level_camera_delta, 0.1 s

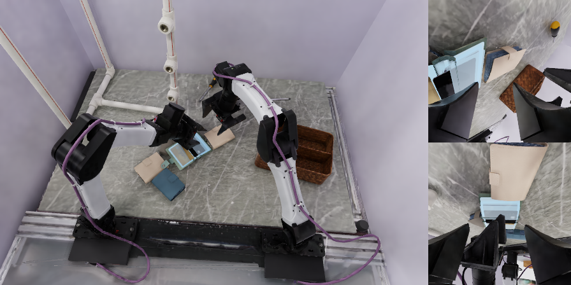R 14 802 574, -18 98 3, 61 14 -78, 88. L -40 842 546, 45 72 53, 46 -69 56, 56. Camera 910, 2 85 52, 100 -2 0

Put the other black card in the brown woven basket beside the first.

R498501502501500500501 L492485494500499501501
